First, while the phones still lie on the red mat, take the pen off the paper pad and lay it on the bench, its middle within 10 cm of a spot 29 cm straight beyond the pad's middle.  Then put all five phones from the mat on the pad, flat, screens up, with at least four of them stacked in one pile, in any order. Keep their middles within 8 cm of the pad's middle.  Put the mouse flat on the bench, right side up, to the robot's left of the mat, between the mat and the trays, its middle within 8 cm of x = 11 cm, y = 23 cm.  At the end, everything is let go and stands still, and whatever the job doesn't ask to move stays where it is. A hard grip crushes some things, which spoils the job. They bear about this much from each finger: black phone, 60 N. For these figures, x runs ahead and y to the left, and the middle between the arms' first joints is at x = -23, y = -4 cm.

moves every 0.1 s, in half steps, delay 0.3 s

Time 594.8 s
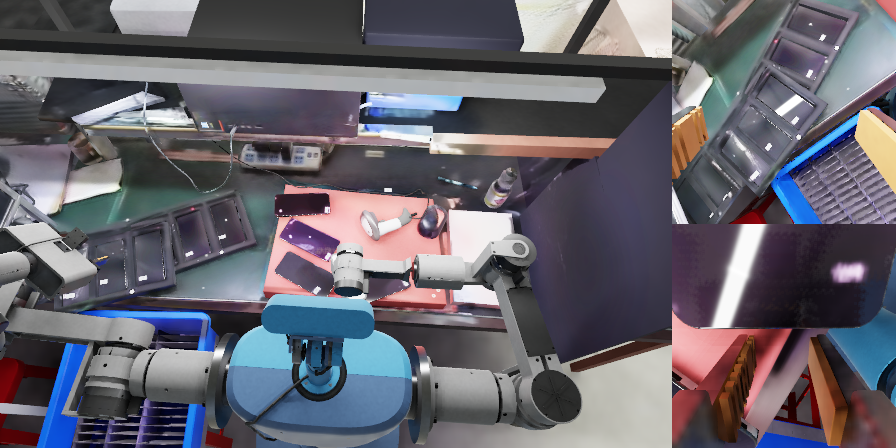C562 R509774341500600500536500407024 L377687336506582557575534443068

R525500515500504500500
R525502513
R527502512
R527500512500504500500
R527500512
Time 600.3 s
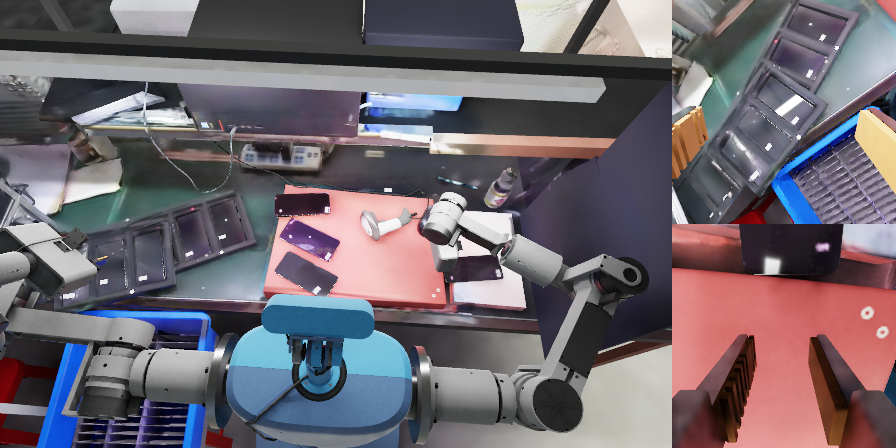C562 R570760363511599501508500400024 L377687336506582557575534443068

R439510524511508509500
R380516541517512517500
R326518546522514525500
R286516537522514533500
R267510516518514539500
R265504494514512541500
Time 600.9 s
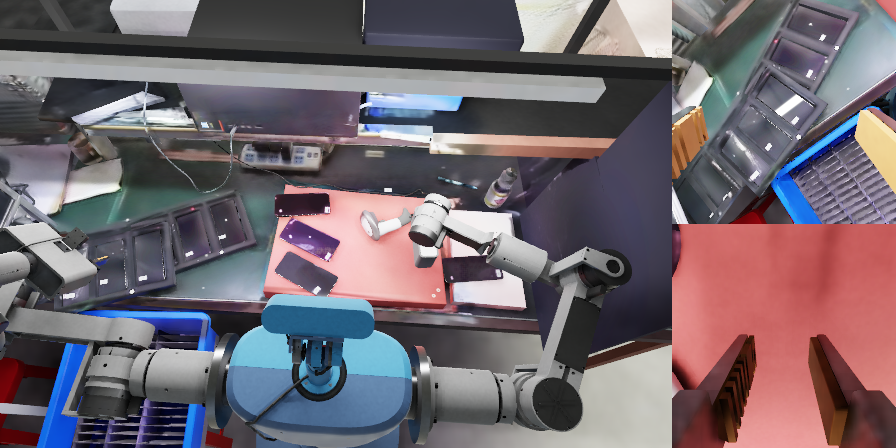C562 R547763371499599512497512401024 L377687336506582557575534443068

R286496475508508538500
R332492466504506532500
R396494472501502520500
R461498488500500506500
R494500498
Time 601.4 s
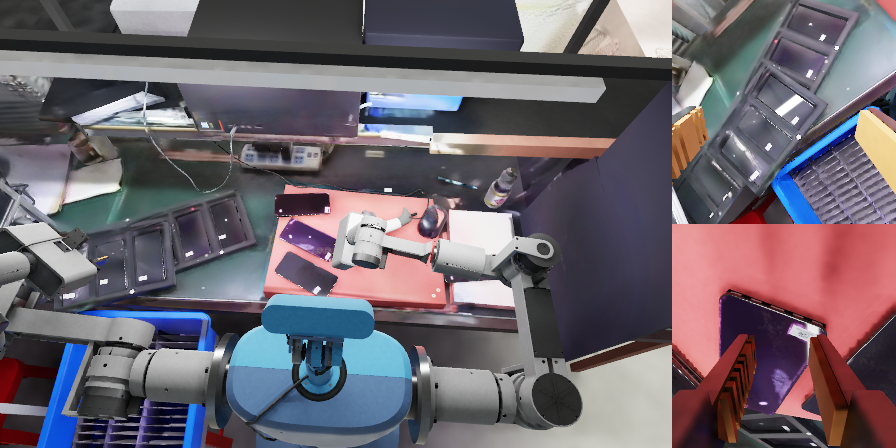C562 R492763370468591525480519404024 L377687336506582557575534443068

hold
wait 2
R480504503498504506500
R432514508495516518500
R384524505492528529500
R362528496490532533500
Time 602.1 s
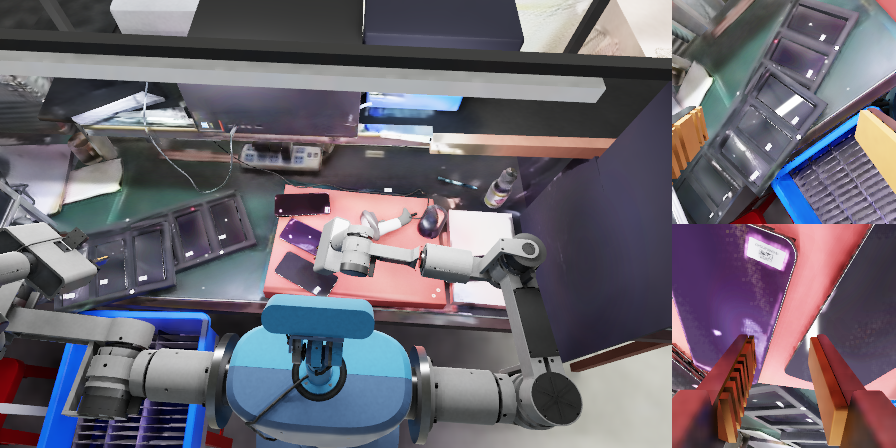C562 R486763369464590525477517404024 L377687336506582557575534443068

R373522487490526531500
R415512485493516522500
R465504490496506508500
R492502496
hold
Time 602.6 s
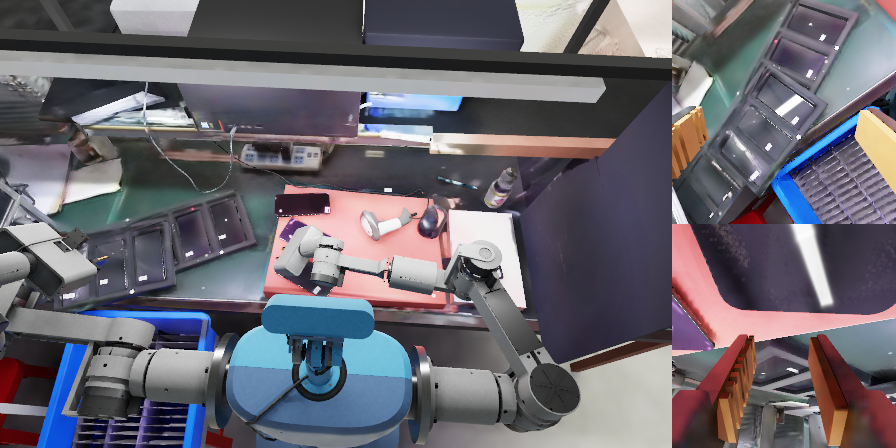C562 R457768369448581529452501412024 L377687336506582557575534443068

hold
hold
R500512502500500500507
R498524502500500500507
R498522500
R498512500
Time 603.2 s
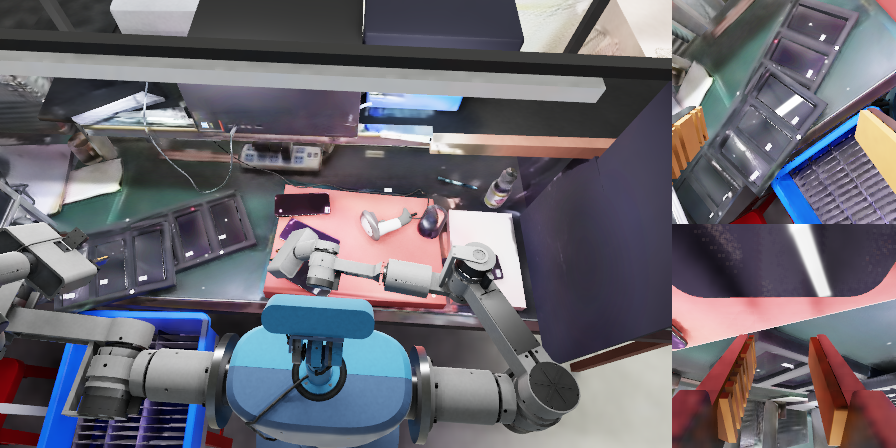C562 R456769369448581529451500413029 L377687336506582557575534443068

R500508500
R510504493500496498500
R519502485500492496500
R523502485498492496500
R523502485498494496500
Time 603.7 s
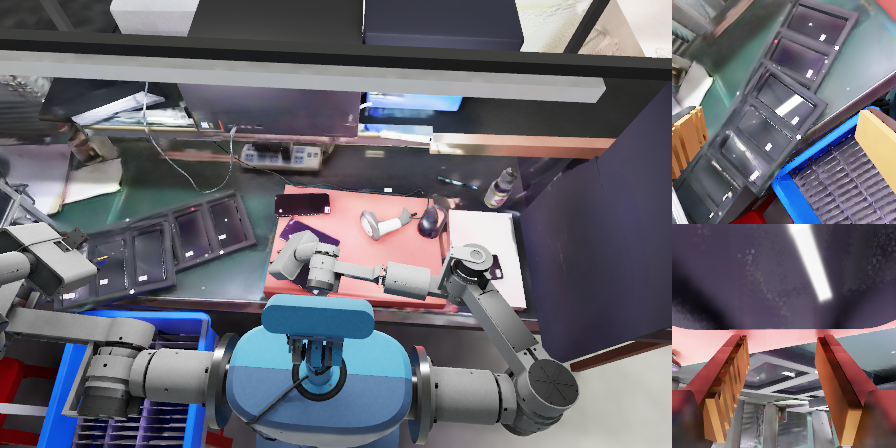C562 R456773368448580528452500412031 L377687336506582557575534443068

R523500485498492496500
R523500485498492494500
R525502484498492494500
R523502485498490496500
R523502487498492496500
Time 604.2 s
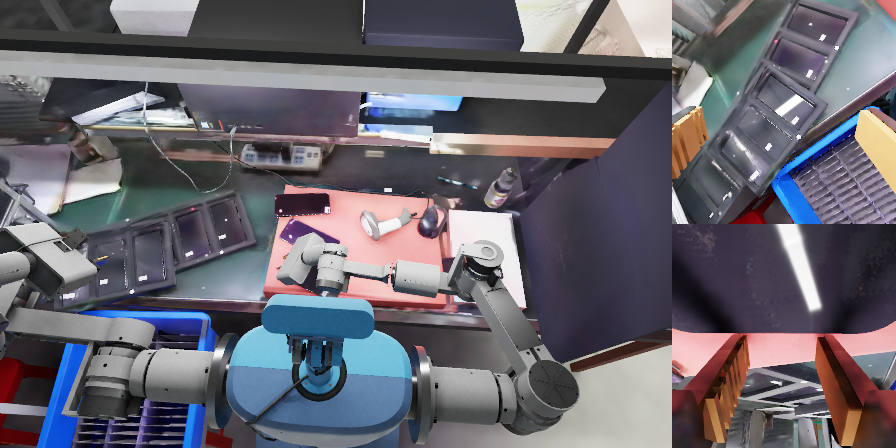C562 R462773364449583523459500409031 L377687336506582557575534443068

R525500486498492494500
R525500486498490494500
R525502486498492496500
R525500486500492496500
R525500488500490494500
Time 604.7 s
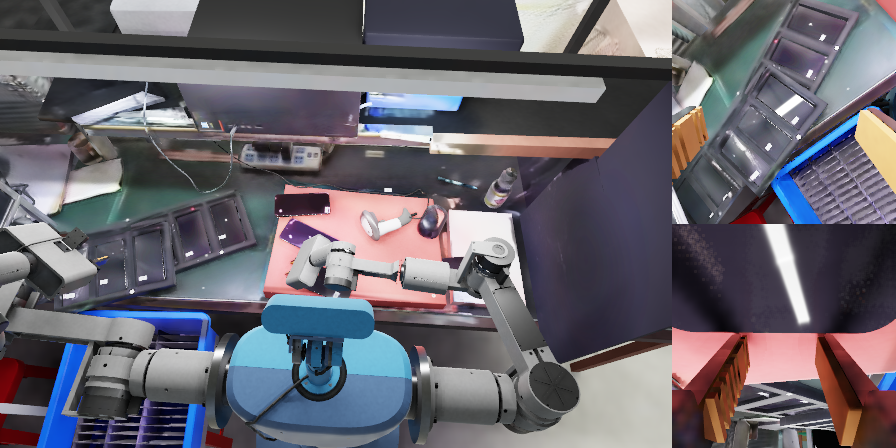C562 R468773359451586517467500405031 L377687336506582557575534443068

R525502488498490494500
R525502488498492494500
R525500488500492494500
R527500488500490496500
R527500488498490496500
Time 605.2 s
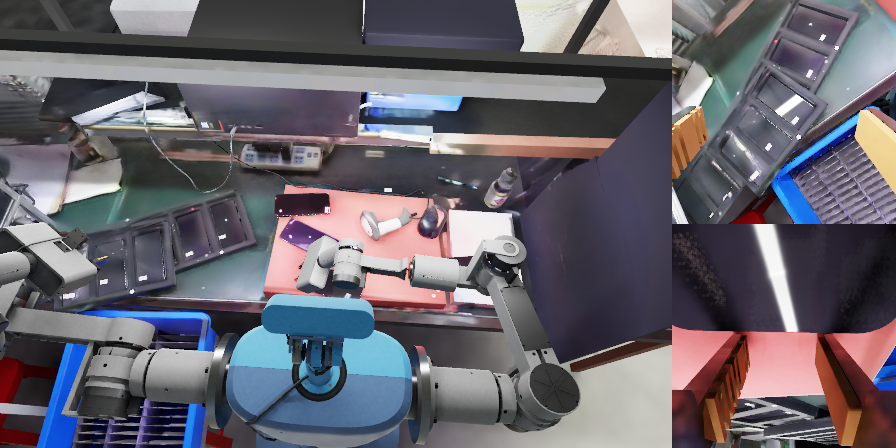C562 R475773356454588512475500403031 L377687336506582557575534443068

R525500490498492494500
R525500490500492494500
R527502490500492494500
R527502490500492494500
R525500490500492496500
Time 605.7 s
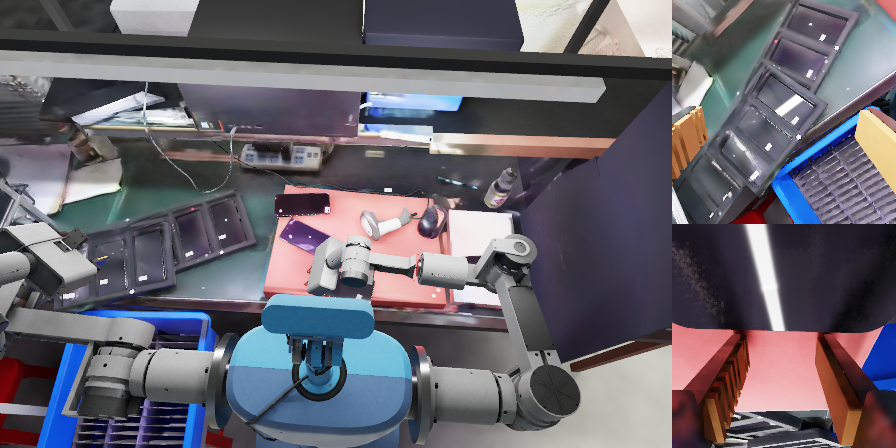C562 R482773353458590507484500401031 L377687336506582557575534443068

R528500492500492496500
R528502492500490494500
R528502492500490494500
R528500492500492494500
R528500494500492494500
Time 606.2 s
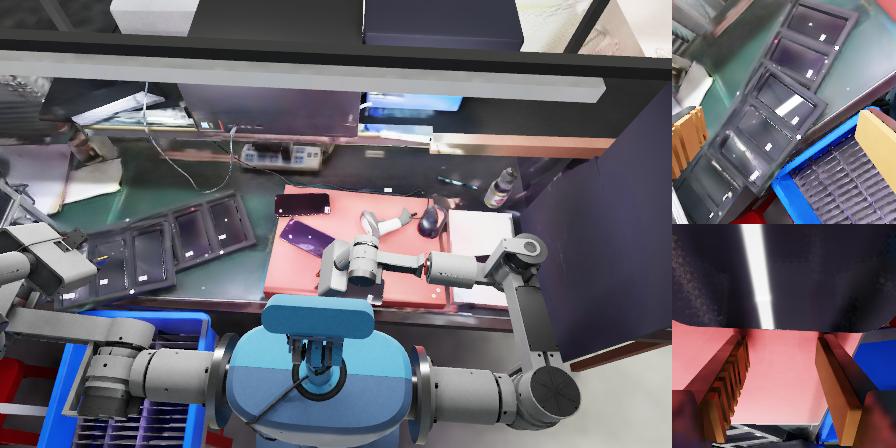C562 R489774350462592503492500400031 L377687336506582557575534443068

R528500494500492496500
R528500494500492496500
R528500496500494494500
R528502496500494494500
R528502496500492494500
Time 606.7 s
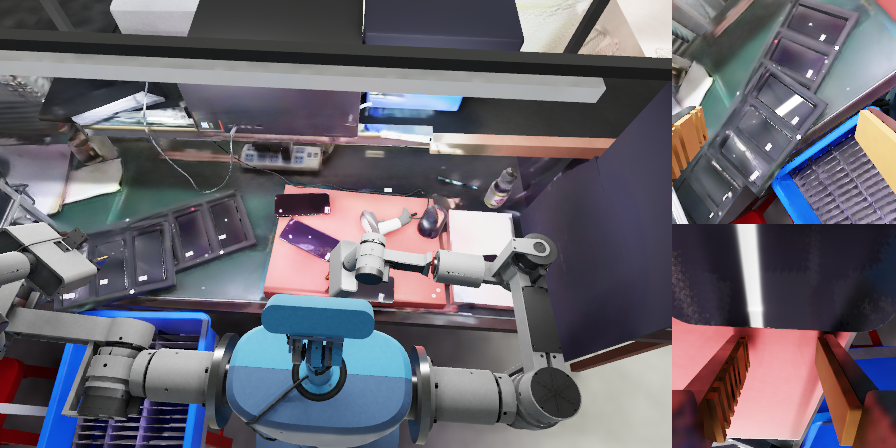C562 R496774348466594500500500400031 L377687336506582557575534443068

R530500496500492494500
R528500496500492496500
R528500498500492496500
R528500498502494494500
R530500498502494494500
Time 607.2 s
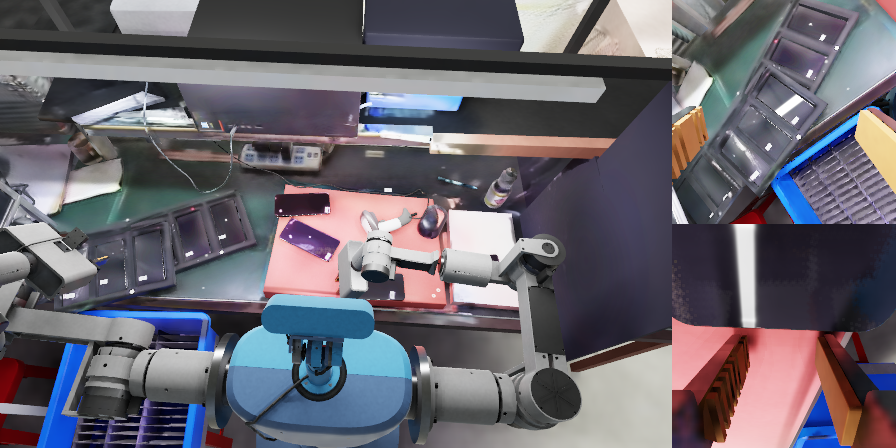C562 R503774347471596498507500400031 L377687336506582557575534443068

R528502498500494494500
R528502500500494496500
R528500500502494496500
R530500500502494494500
R528500500500494494500
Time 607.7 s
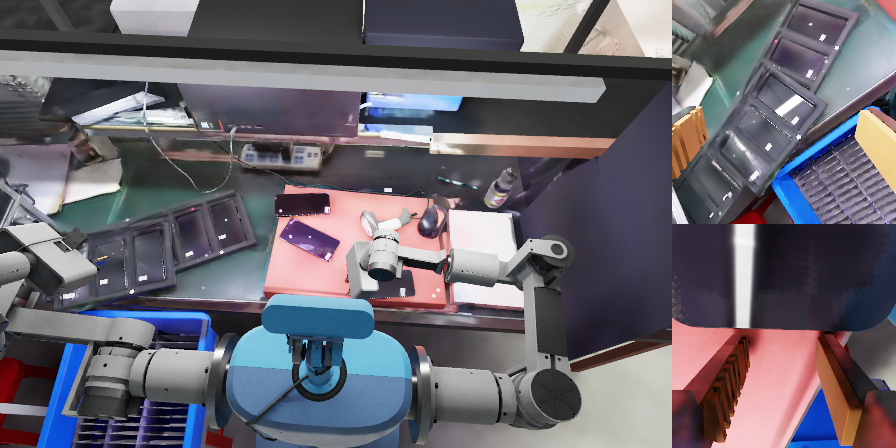C562 R510774347475597496513500401031 L377687336506582557575534443068

R528500502500494496500
R528500502502494496500
R528502502502494494500
R528502502502496494500
R526500502502496496500
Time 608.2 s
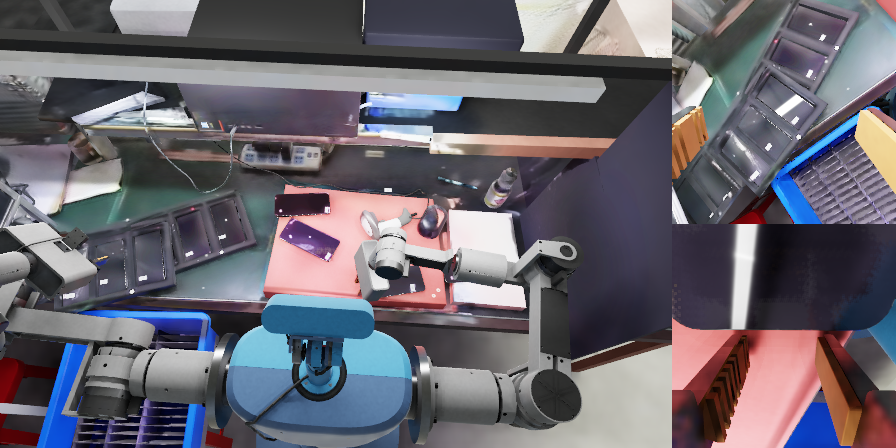C562 R518774347480598496519500402031 L377687336506582557575534443068

R528500504502496496500
R528500504500496494500
R528500504500496494500
R526502506502498496500
R528502506502498496500
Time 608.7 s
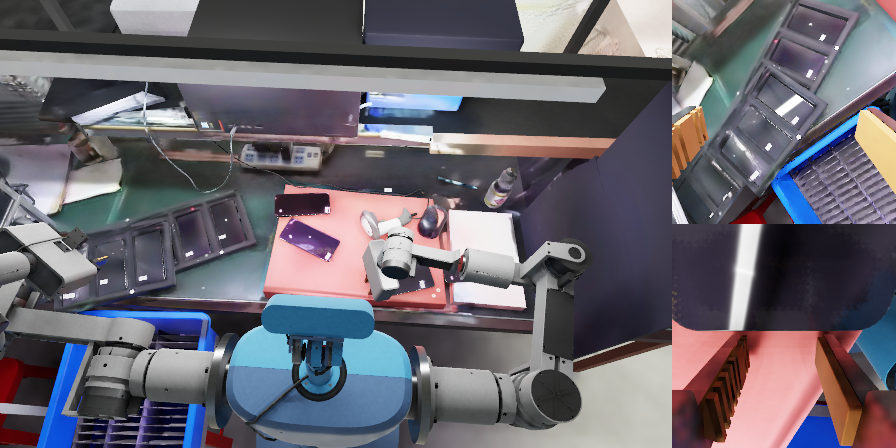C562 R525774348485599496524500403031 L377687336506582557575534443068

R528500506502498494500
R528500506
R526500506502500496500
R529502508502500494500
R529502508
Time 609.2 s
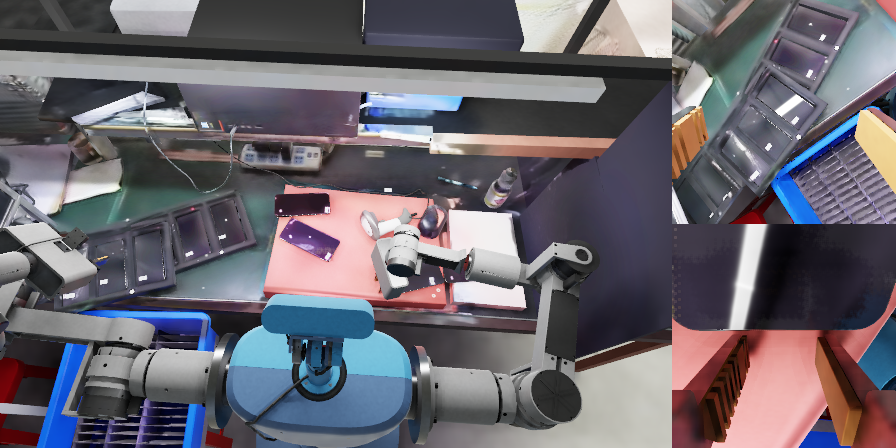C562 R532775349490599497525500403031 L377687336506582557575534443068

R526500506502500496500
R527500508502500494500
R527500508502500494500
R529500508502502494500
R527502508
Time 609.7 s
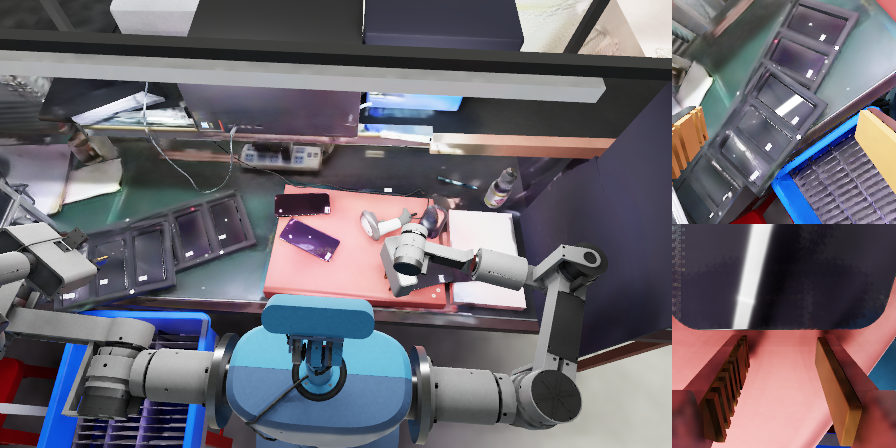C562 R540775351494600498526500403031 L377687336506582557575534443068

R527502508500502496500
R527500510502502496500
R527500508502502496500
R527500508502502496500
R527500508500504496500
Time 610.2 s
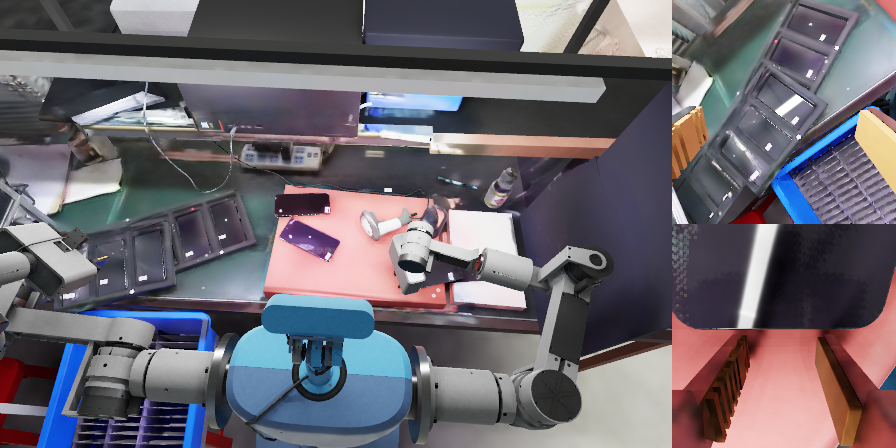C562 R547775354499600500524500403031 L377687336506582557575534443068

R529500510500504496500
R529500510502504496500
R527502508
R527502508500504496500
R527500508500504496500
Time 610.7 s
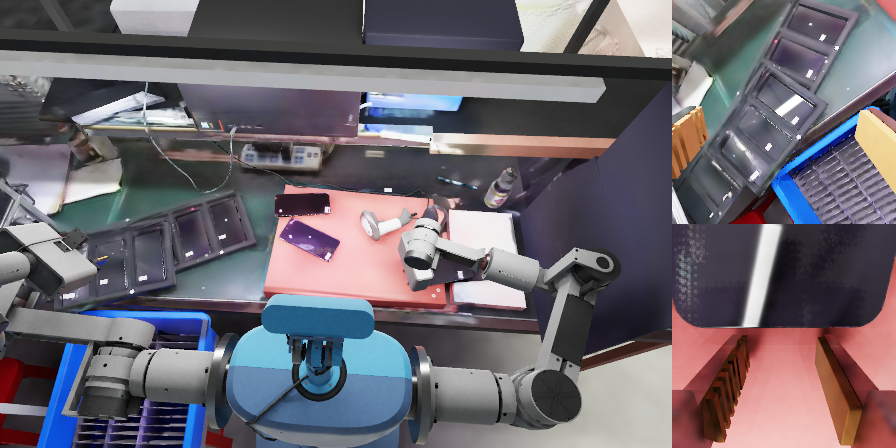C562 R554775356502600501521500402031 L377687336506582557575534443068

R527500508502504496500
R527500508
R527500508500504496500
R529500508500506496500
R529500508502504496500
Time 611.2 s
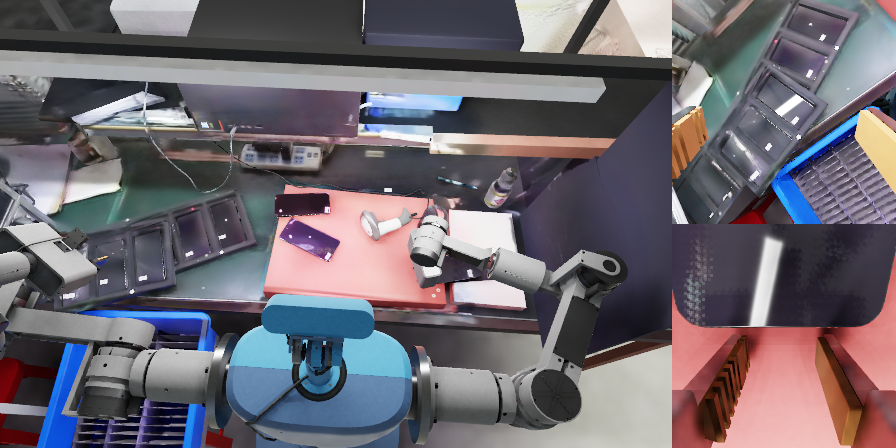C562 R561775358505600501518500402031 L377687336506582557575534443068

R527500508502504496500
R526500506
R526500506500504498500
R527500508500506498500
R524500507
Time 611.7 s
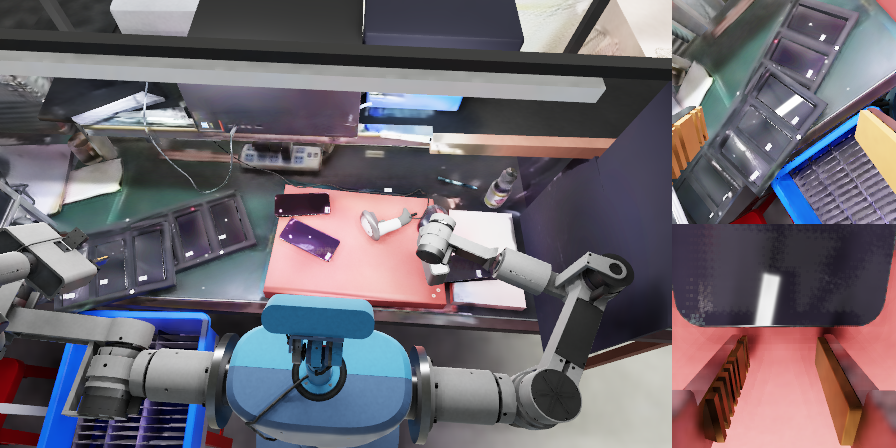C562 R568775360509600502515500401031 L377687336506582557575534443068

R516500503
R514500503500504498500
R518502505
R518502505
R516500503
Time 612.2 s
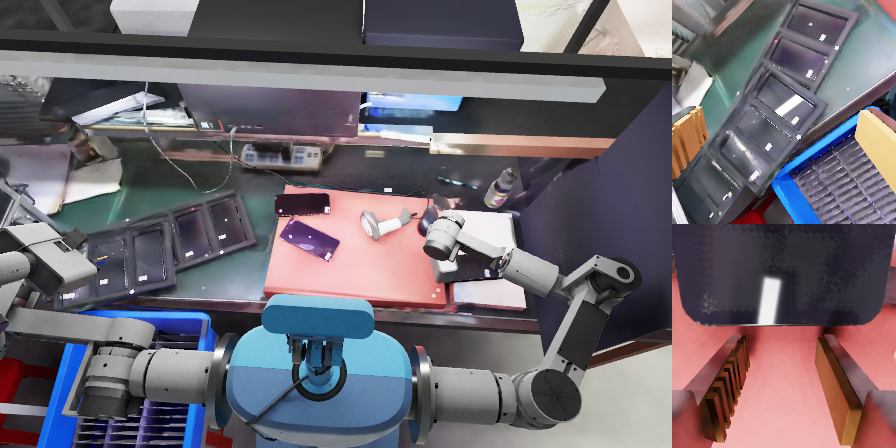C562 R573775361510599501512500401031 L377687336506582557575534443068

R514500503500502500500
R514500503
R512500501
R508500502500502500500
R502480502
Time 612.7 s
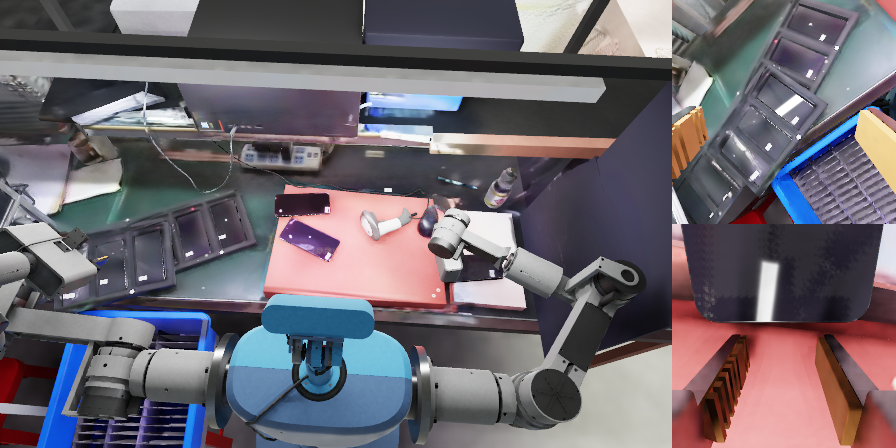C562 R577775362511599501510500401031 L377687336506582557575534443068

R500460500
R500472500
R500492500
hold
hold
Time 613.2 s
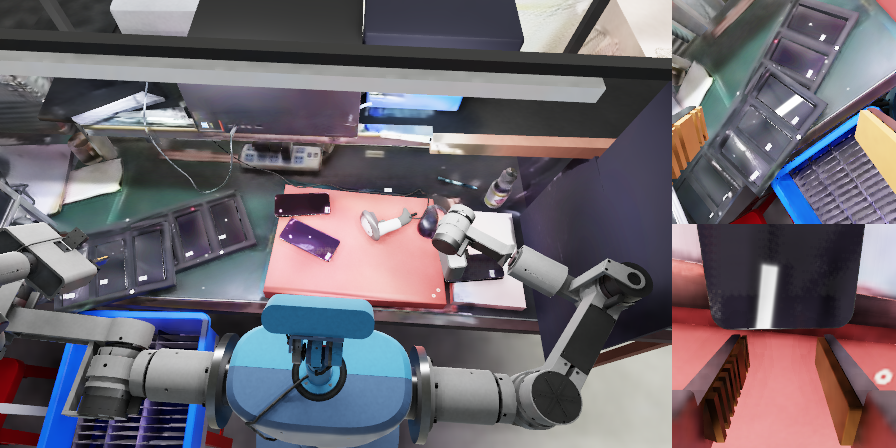C562 R578770363511599501509500400031 L377687336506582557575534443068

R498476526500484500537
R493450551500468500537
R490440561500466500513
R490440561500466500500
R494466534502480500500
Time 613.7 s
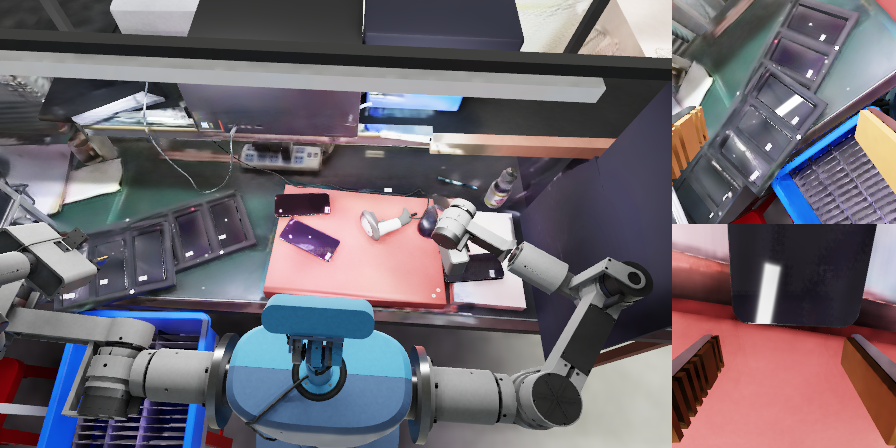C562 R578765368510599502522500402068 L377687336506582557575534443068

R496490508
hold
hold
hold
R500502506500496500500
